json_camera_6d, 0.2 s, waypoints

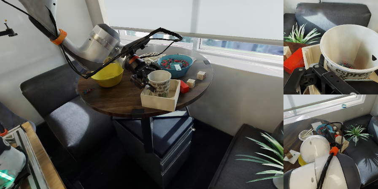R 75 -36 557, 75 62 -24, -63 53 -57, 79. Camera 393, -12 -79 -61
{"arm": {"position": [0.075, -0.036, 0.557], "rotation": [0.223, -0.577, -0.786, -0.625, 0.534, -0.569], "gripper": 0.079}}

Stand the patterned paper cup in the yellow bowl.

{"arm": {"position": [0.066, -0.050, 0.544], "rotation": [0.224, -0.578, -0.785, -0.626, 0.532, -0.570], "gripper": 0.079}}
